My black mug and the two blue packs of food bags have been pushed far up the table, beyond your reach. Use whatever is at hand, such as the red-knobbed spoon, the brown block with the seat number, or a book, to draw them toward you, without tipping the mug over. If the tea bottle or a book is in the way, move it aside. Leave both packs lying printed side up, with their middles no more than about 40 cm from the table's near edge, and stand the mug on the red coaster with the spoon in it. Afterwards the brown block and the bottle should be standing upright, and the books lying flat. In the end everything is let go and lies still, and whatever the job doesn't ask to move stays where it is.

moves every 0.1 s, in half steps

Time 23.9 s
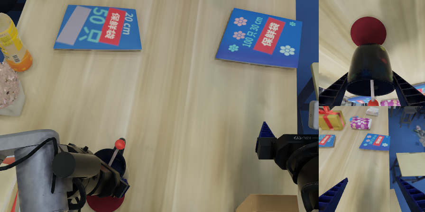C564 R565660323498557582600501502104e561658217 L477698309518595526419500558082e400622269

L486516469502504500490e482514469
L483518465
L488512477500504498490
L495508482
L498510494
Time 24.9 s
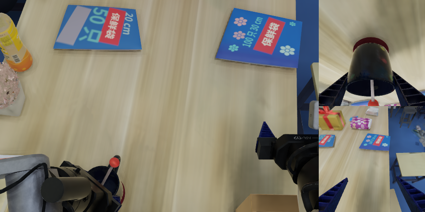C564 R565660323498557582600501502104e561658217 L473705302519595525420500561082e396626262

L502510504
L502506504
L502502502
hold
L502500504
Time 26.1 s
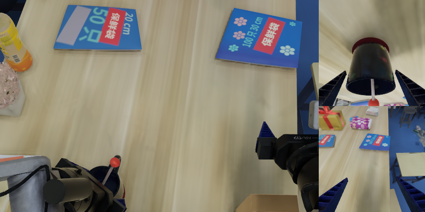C564 R565660323498557582600501502104e561658217 L474706303520595526420500560103e397627261

hold
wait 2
L500480498
L500460498
L500426502
L498404500
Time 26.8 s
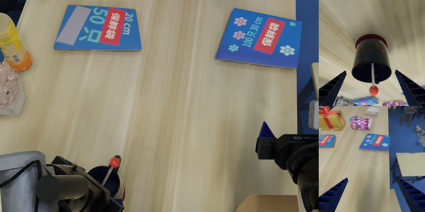C564 R565660323498557582600501502104e561658217 L473697302519595525420500560103e394622263

L479404508500516502500
L459414513496528506500
L444436526497530508500
L450454526497530508500
L460476521496516506500
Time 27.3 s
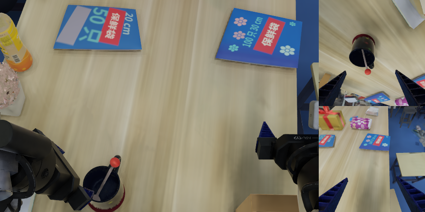C564 R565660323498557582600501502104e561658217 L463681303518597516436499577103e388605264

L469480518498514504500
L471482514496516504500
L469480518498512504500
L475484514498510504500
L481488510500508502500
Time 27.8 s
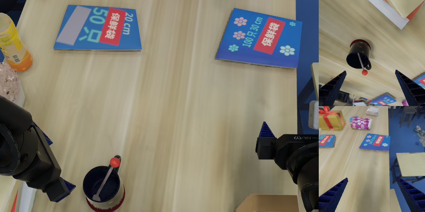C564 R565660323498557582600501502104e561658217 L455677306516598511447500585103e386598263

L487490509500506502500
L487492507498506502500
L489492507
L489492509500504502500
L489494507500506502500
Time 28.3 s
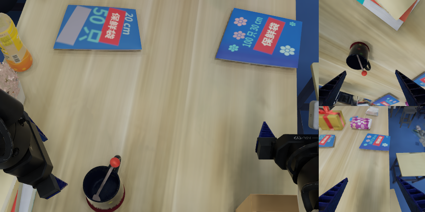C564 R565660323498557582600501502104e561658217 L453675307516598509452500588103e385597263

L489492509500506502500
L492494507
L496496506
L498498504
L498498504
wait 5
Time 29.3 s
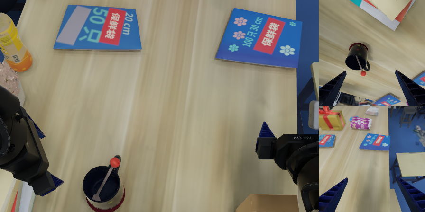C564 R565660323498557582600501502104e562657217 L451674308515599508453500588103e385596263

hold
R500502496498494496466
R497504490494488494466
R499508484489480489478e572484500
R498508480487476485495e592476501
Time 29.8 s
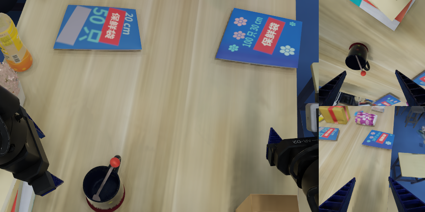C564 R564661321493560579599498511071e568656218 L451674308515599508453500588103e385596263

R498512476485472483500
R494512476485470483500
R498512478485470483500
R498510478485470483500e565466515
R500510478485472483500e569460515
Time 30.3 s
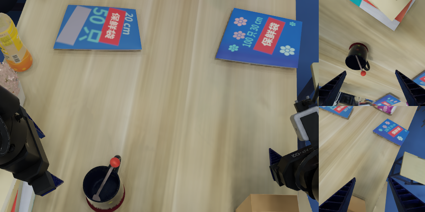C564 R563664314482574565590486541071e586649221 L451674308515599508453500588103e385596263

R498512476484470481500
R496514476485470483500
R496512476483470483500e554454520
R496512476483470483500e560444523
R498512478484470481500
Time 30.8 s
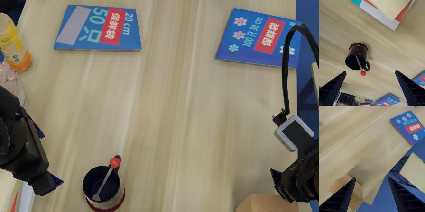C564 R562667308479584550575482564071e598639225 L451674308515599508453500588103e385596263

R496512476485470483500
R496512474485470483500e536450525
R496512476485470483500e538442527
R498512476485470483500
R496512476483468483500
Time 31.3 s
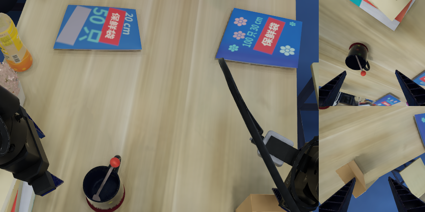C564 R560670301480593532551482584071e605628232 L451674308515599508453500588103e385596263

R498512476483470483500e515454537
R498510478485470483500e517448535
R500512478484470481500
R496512474484470481500
R494510476485472485500e499466534
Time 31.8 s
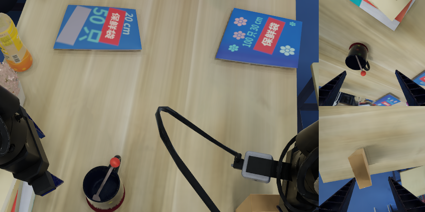C564 R560673295489599513524490597071e606620241 L451674308515599508453500588103e385596263

R497506486491482491500e508460523
R503504492493486490500
R499506488491484491500
R497506488491484493500e500472520
R497506490494488494500e503464518
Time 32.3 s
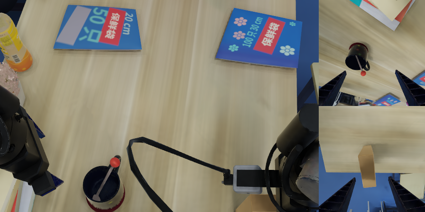C564 R559675291495600503507497600071e606613247 L451674308515599508453500588103e385596263

R503504492495488492500
R499506490493486490500
R499504492493490492500e495474518
R500502496498496498500e503472510
R504498502
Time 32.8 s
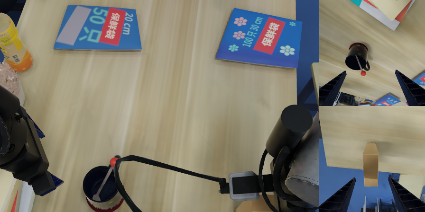C564 R559676289501600499499501600071e605608250 L451674308515599508453500588103e385596263

hold
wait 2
R500516498
R500532498
R500544496498502500500
R502540496e500494502
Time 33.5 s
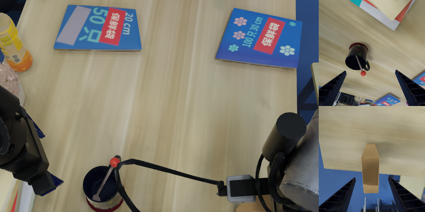C564 R559682289500600499500501600071e605610249 L451674308515599508453500588103e385596263

R502534496e502486504
R506522500
R504518502
R502516502500502500500
R502516498
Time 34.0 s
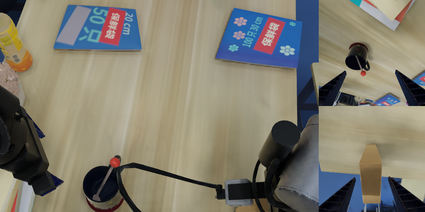C564 R559687289501600499500501600071e606609250 L451674308515599508453500588103e385596263

R502516498
R502516498e500494504
R500514498500502500500e498492506
R504510502
R504506502
